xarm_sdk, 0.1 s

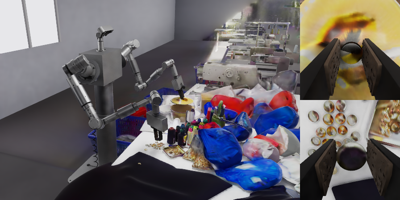R 472 -244 85, 6 11 -99, 87 -50 0, 33. L 480 354 164, 35 -1 -94, -1 -100 0, 23. Camera 933 -1678 887, -32 88 -34, 94 34 0
right.set_servo_cartesian([471.8, -243.7, 85.0, 180.0, -7.1, 59.9])
right.set_gripper_position(357)
left.set_servo_cartesian([480.3, 354.5, 164.3, 179.7, -20.2, -0.2])
left.set_gripper_position(246)

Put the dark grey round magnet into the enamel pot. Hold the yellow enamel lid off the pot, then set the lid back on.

right.set_servo_cartesian([465.4, -187.9, 116.8, 180.1, -10.5, 60.4])
right.set_gripper_position(0)
left.set_servo_cartesian([466.5, 416.7, 166.4, 179.8, -20.0, 0.2])
left.set_gripper_position(0)
